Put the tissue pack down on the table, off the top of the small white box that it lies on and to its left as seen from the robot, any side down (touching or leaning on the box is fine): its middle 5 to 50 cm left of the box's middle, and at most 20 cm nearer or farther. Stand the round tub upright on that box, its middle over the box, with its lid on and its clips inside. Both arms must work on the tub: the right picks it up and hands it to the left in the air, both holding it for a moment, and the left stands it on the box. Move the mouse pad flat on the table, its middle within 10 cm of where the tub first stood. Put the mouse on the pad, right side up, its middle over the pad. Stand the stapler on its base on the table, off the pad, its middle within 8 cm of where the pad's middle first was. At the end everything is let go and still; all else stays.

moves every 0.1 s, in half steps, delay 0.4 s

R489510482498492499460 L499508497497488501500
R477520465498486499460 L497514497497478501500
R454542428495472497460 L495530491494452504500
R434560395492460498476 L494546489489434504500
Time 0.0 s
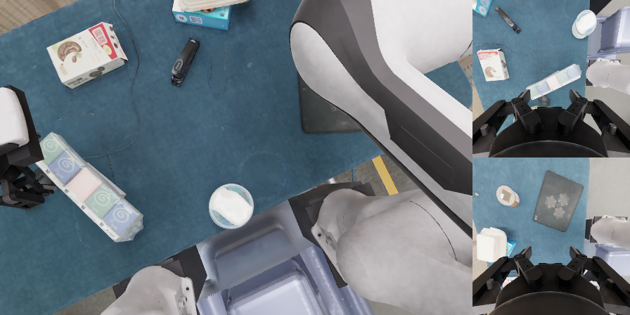C584 R531632305500600500537501407085e576547196 L417634259501600496536495407085e458546152

R423574367490450498492 L493564486488420503500
R422576354492446498500 L496574485486412502500
R428576350492444498500 L496578485487408500500
R432576352493442501500 L498578486487406500500
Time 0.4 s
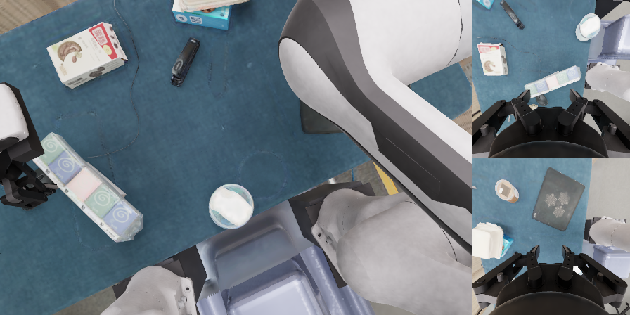C584 R527634302501600499544498410046e577547196 L416635259501600495548495412085e459546153

R437574354493442501500 L497574488487406500500
R439576355493444501500 L497574488487406500500
R444574355493448501500 L499572488488406501500
R446574354493450501500 L500574487488406501500
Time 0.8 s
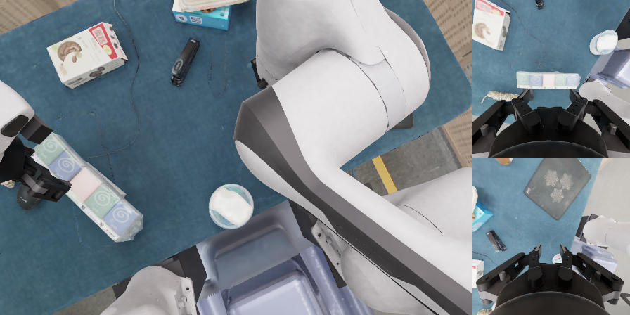C584 R514645282506600493566491425042e582548196 L415643256501599489580493441085e462544158

R453576353492450498500 L500574487488406501500
R456578352490448498500 L500574485487406500500
R458582348487448494500 L500572485487404500500
R459584346486446491500 L500572485487404500500
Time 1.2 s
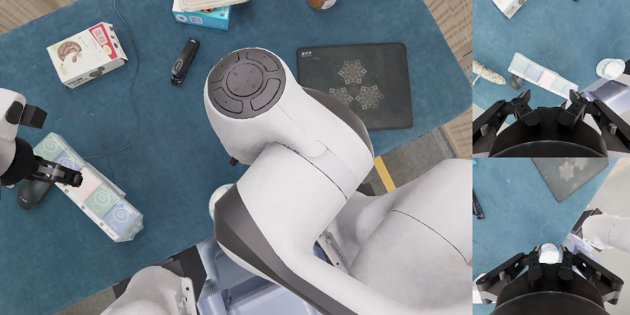C584 R504655260508599491584488447042e589549200 L413651255504599485598493484085e463542166

R463588366486452491500 L500570487488408501500
R468590384487458490500 L500568487489412499500
R475586420488474492500 L503556488492432498500
R481584450490486493500 L504546491494448499500
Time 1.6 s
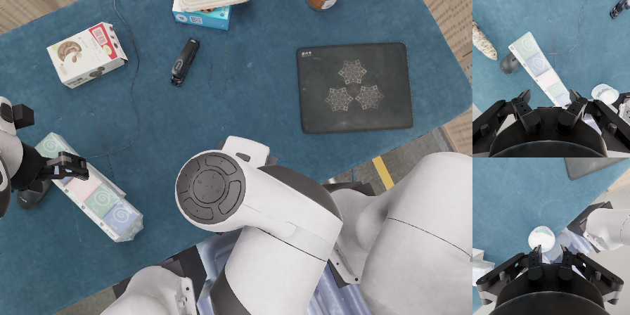C584 R497664238510599492595488471042e590547206 L412660252510598483595496531085e462541174

R488562473490494493500 L507532494496468498500
R494540484492498494500 L510522498499482497500
R495522487493500497500 L512514499499490497500
R493510490 L510512498499492497500
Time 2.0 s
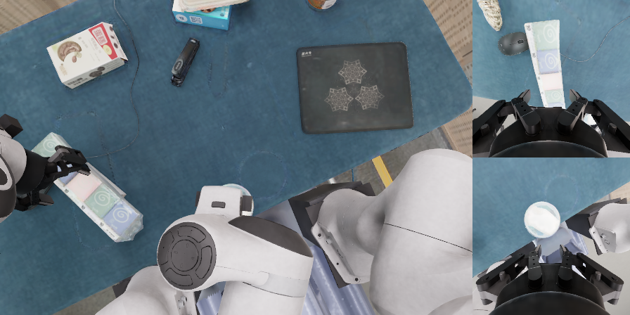C584 R493675223514599492599486491042e579542214 L410667250515597483576500565085e459539180

R494506493 L510512498499492497500
R496506494 L510512498499494497500
R497506497 L507512499
R497506497 L505510498
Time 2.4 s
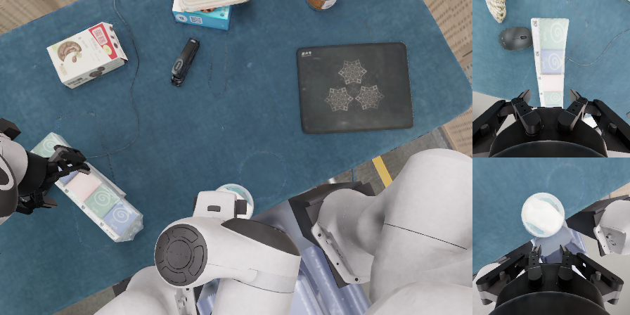C584 R493681221516598490598483493042e569539217 L410669250516597483570501571085e458539181

R499506497 L503508499
R498504499
hold
hold
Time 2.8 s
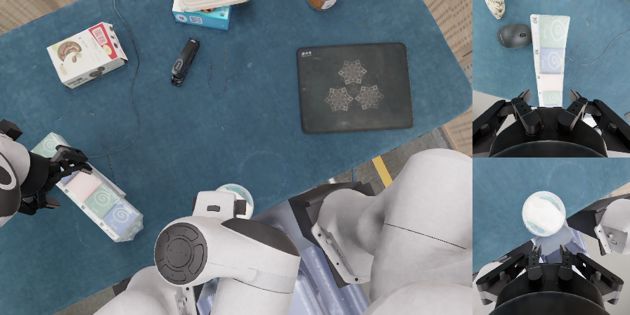C584 R492681220516598489598484493042e569539217 L411670250517597483569501573085e458539182

hold
hold
hold
hold
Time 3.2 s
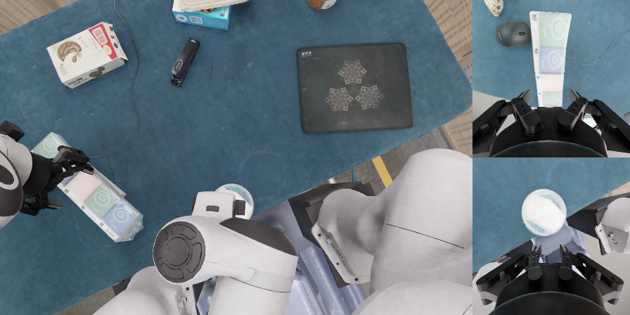C584 R492682220516598488598483493042e567539218 L412671250518597483568500573085e457539183

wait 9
R497512503 L497520501
R493526506 L497542503500498500500
R493536506 L497562501
R496546505 L502578496
R501552503 L503582495
R504552500 L503580495
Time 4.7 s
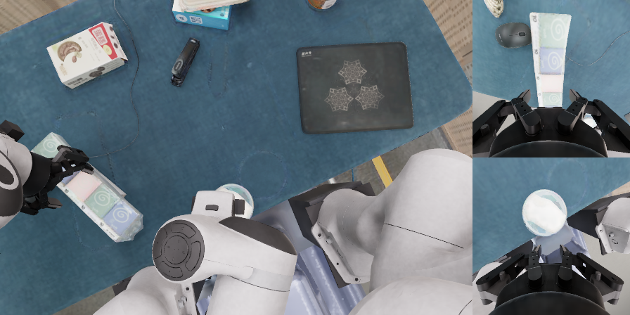C584 R492682220516598488598483493042e566539218 L411671250517597484568500573085e457539183

R504550500 L501556494
R503548499 L498536495
R503536499 L498518495
R503526499 L495508496
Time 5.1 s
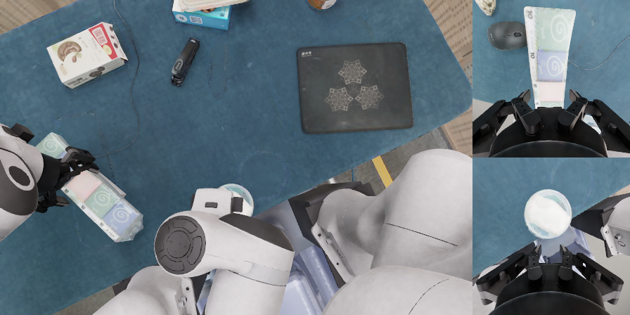C584 R490686221514598488598485492042e561539220 L411680251517597485568500574085e451538189

R501516498 L495504497
R499510497 L495504497
R499508497 L495504497499500502460
R498508499 L495504496499500502460
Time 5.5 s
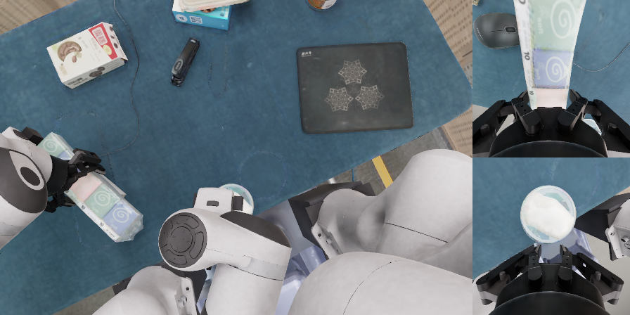C584 R491691221515598487598484492042e554539223 L412685251519597484567499574085e446538193

R499508497 L497504497497500501460
R499506497 L497504497497502501460
R499504497 L500504496497502501460
R496502498 L500504496498502499460
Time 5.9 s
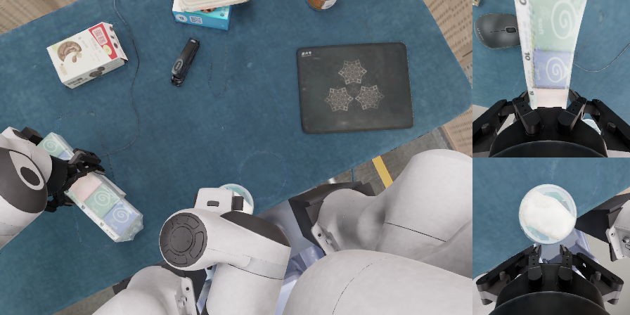C584 R491692221515598488598484492042e552539223 L411685251518597484567499574075e446538194

L500504496498502499460
L500504496
L500504496
L500504496
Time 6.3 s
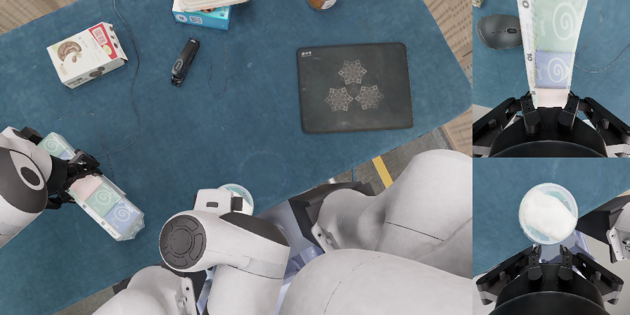C584 R491692221516598488598483494042e551539224 L411685251518597484567500574062e446538194

L500504496
R502500510 L498476495
R503500517 L497446492
R503498526 L467432456498486499490
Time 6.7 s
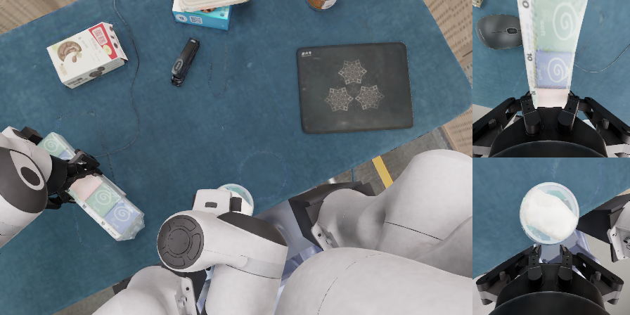C584 R491693221516598488598483493042e550539224 L411685251518597484567500574062e446538193

R505498533 L438422420500468500490
R507500543 L404436383503452503490
R508500550 L390454357503444503490
R510500555 L393476340503442503490
R513500559 L402488340502444501490
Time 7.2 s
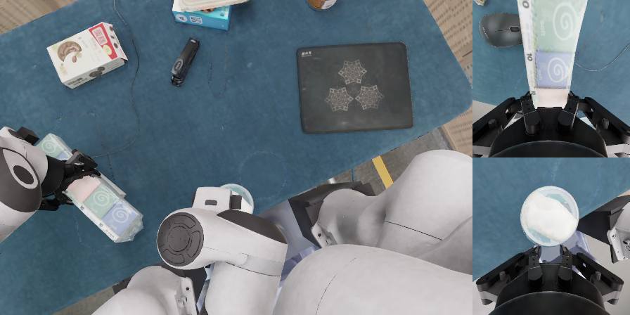C584 R491693223516598488598483492042e550539224 L410682249520597483565500576062e448538191

R514502561 L406492346502444501490
R514502560 L402494355502446501490
R515502558 L397496360502444501490
R515502558 L391498364503444499490
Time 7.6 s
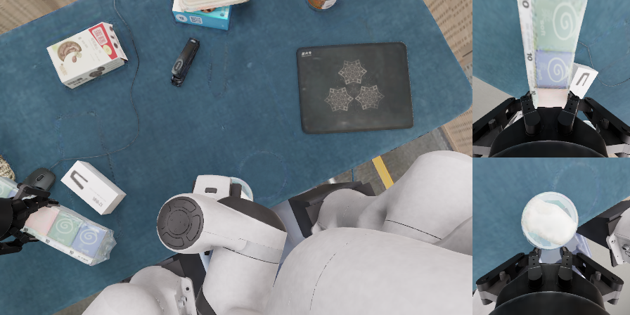C584 R490692229516598489598483491042e550539225 L392677230522597490539501592062e452538185

R513502557 L398524382501450498490
R513502557 L406552399501458498490
R511502553 L435588439500474496490
R509502553 L463614470498488495490
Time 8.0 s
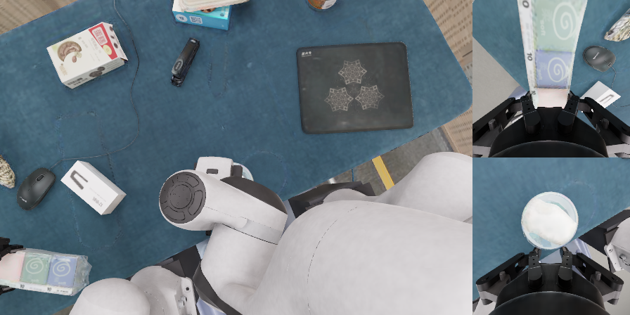C584 R491693237515598489598484491042e550539227 L378677206523597497509501600062e450538184

R506502536496496498500 L481604493499498493490
R503500521496496498500 L489584506
R500498500496496498500 L488556512
R500496487496494498500 L486536516
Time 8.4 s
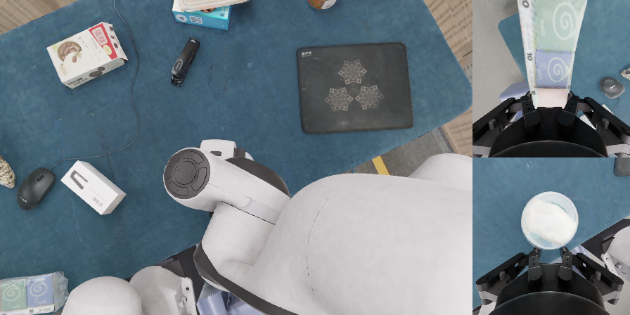C584 R492693245516598490598483491042e549539229 L366683191522598503487500599062e437539184

R500490480496494498500 L485516517506500501490
R500486476496494498500 L488504516507500503490
R501460478 L490500517506500501490
R501434483 L491500515506502501490
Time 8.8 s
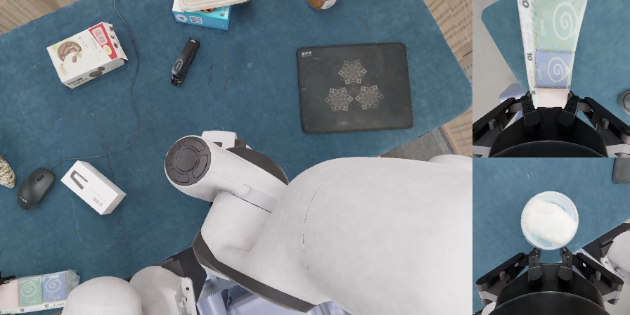C584 R493693248516598489598483490042e548539231 L366697189525597500486503599062e420542187

R501418489 L492500516506502501490
R501408494 L492500516506502501490
R503424493 L494500513504502500523
R509446491499500506500 L497500507503500499523
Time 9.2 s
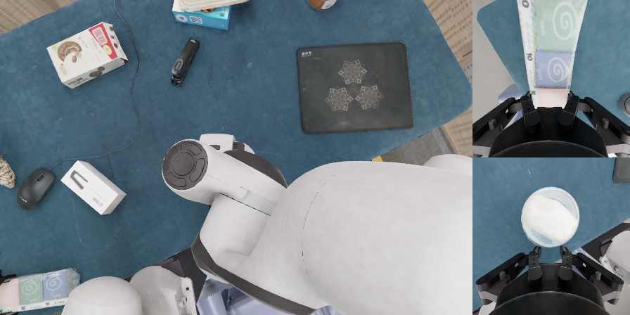C584 R493692247517598489598482492042e549539230 L365698189524597501486503599062e418543187

R510466487497500505500 L497500501500500500523
R514478484496500505500 L499500497500500500516
R516484483495498502500 L500500496
R516486483495498502500 L502500496
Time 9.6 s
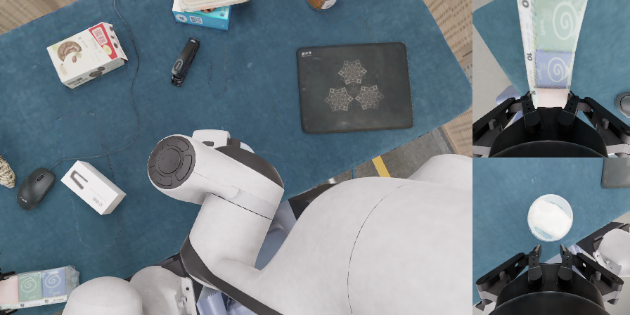C584 R491684248518598490598481492042e556538225 L364698191524597503487501599066e418543188

R514484489
R509484495
R504486500
R499490502
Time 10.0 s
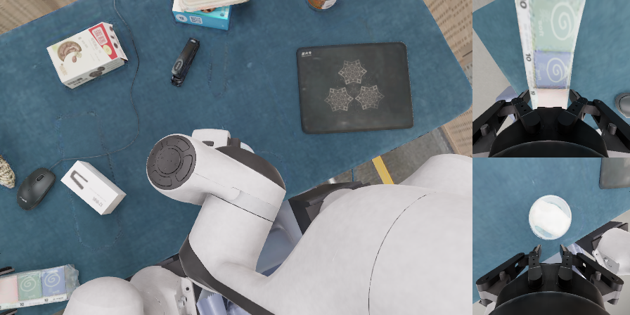C584 R491682247518598489598481492042e559538223 L364699191524597503487500599085e417543188

R497496501
hold
R498504499
R498506499
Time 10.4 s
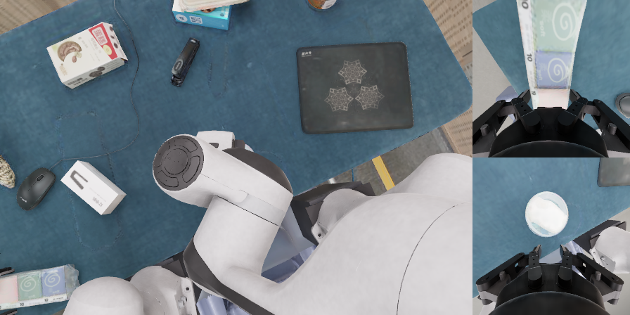C584 R493681246517598488598482493042e562538222 L364699191524597503487500599085e417543188

R498506499
R498506499
R498506499
R498506499
R498506499
R498506499
R498506499
R497504501
R496504500
R495502502
R492500503
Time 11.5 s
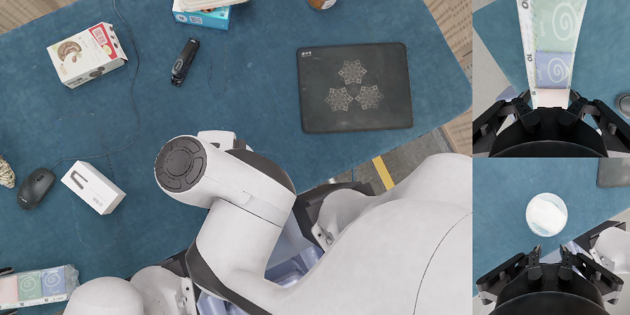C584 R493680246516598489598483493042e564539221 L364699191524597503487500599085e417543188

R492498503
R492498503
R494498504
hold
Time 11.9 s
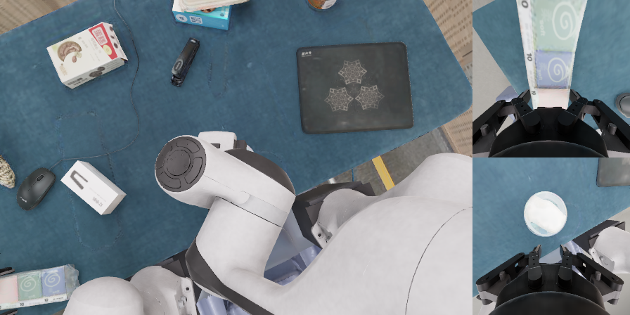C584 R494681245517598488598482493042e563539221 L364699191524597503487500599085e417543188

hold
hold
hold
hold
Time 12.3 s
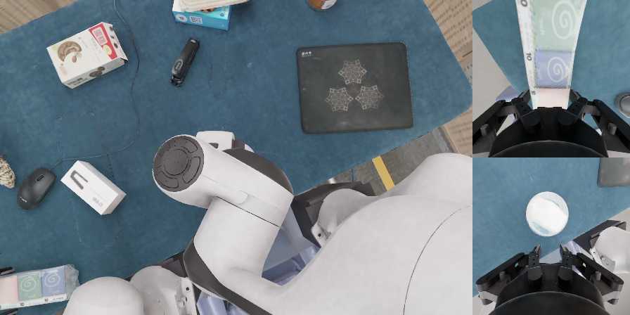C584 R493680246517598488598482493042e563538221 L364699191524597503487500599085e417543188

hold
R505498509500512500526 L498470499
R507496519499524497526 L495442497
R513492535495548496523 L490388498
R518490548494566493510 L485340495
R521486558492580490500 L506338525506514501500
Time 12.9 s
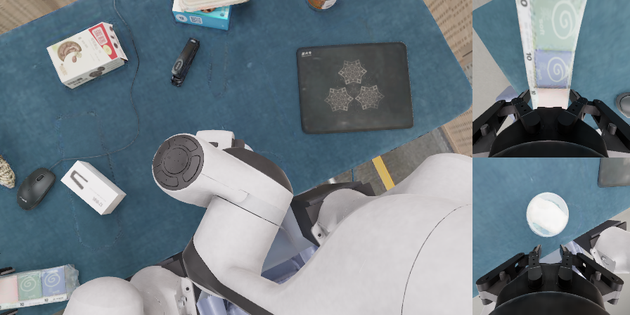C584 R492680246517598488598482493044e562538222 L364699191524597503487500599085e418543188

R522482561490586489500 L535354554512530499500
R521482560488588488500 L575404590520550494500
R518482557488588488500 L604450619526562492500
R519484550488590488500 L622482636530568487500
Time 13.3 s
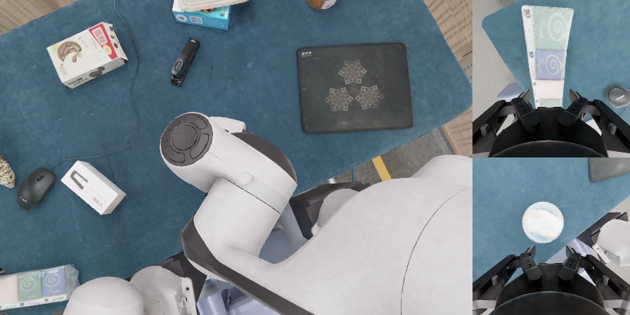C584 R494680251514598484594481472068e562538222 L363688193526596504487499599085e427540186

R518486546488590488500 L629496641533570486500
R519488540486590487517 L630498639535572487500
R519490535485588489517 L627494636535572487500
R522492532474584490515 L632490629536572488500
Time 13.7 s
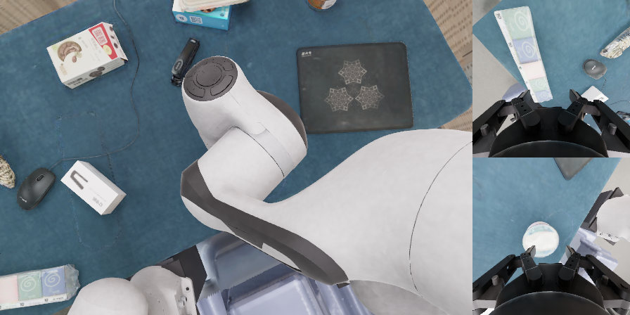C584 R497678262509596475573476436068e561538224 L371673206530595507510490599085e444538183

R525496531463582494500 L635488622537574486500
R526502525455580497500 L645488611539576487460
R528508522453578498500 L652488601540576485460
R523514513450578499500 L661492585537576486460
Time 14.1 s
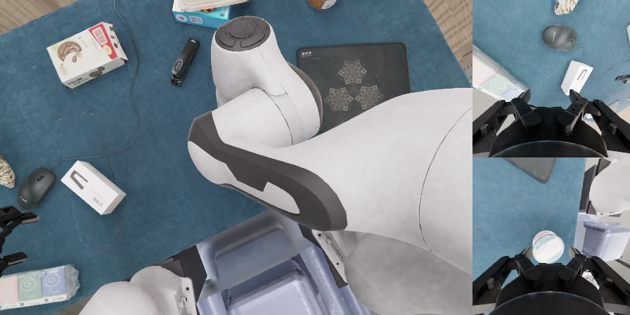C584 R500677270501595468537470412084e560538226 L390674228540591509543472586085e447538183

R516518503448576498500 L667494573537574486460
R508518497448576498500 L673496556535572485460
R503516495450574499500 L677498542535572485460
R494516493450574499500 L679498528535572485475
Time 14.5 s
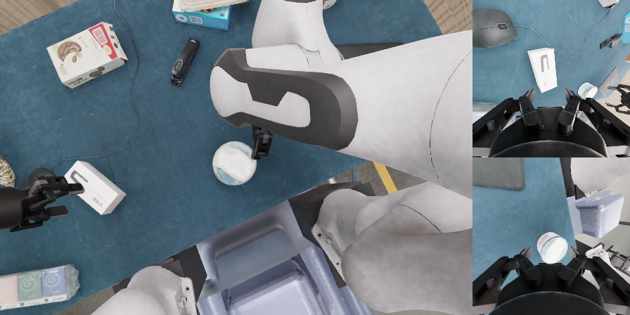C584 R505678275484587453500453412085e559538233 L412674246550586508568455557059e447538184

R490514493449574501500 L679500519535570485490
R486512491451572502500 L679500514535570485500
R486514491451572502500 L678502512535570485500
R487510490459558503500 L659514514532562488500
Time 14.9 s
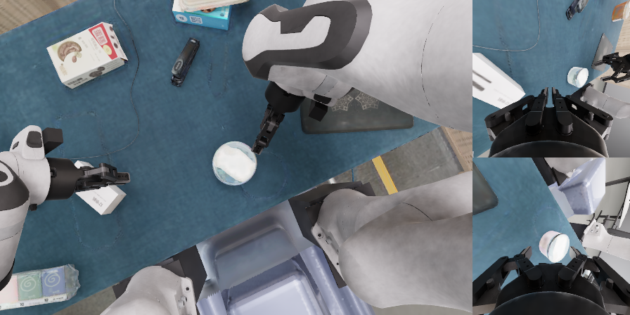C584 R508682275464575445469434432085e556539243 L438675255558581502579442520006e448538184

R489506486466546502500 L640526516528552491499
R489496486477528503500 L603542521519534493499
R488488488486514502500 L576552526509520495499
R487482490492506503500 L544542529504508495499
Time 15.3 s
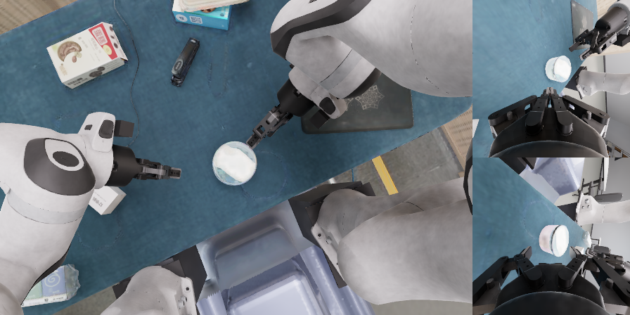C584 R507686276443563447449422463085e554542253 L466674257564577493575436481001e450538185

R488480492494504504500 L523528526
R488480492494504504500 L511514525
R488480492494504504500 L507504523
R490482493 L505500522
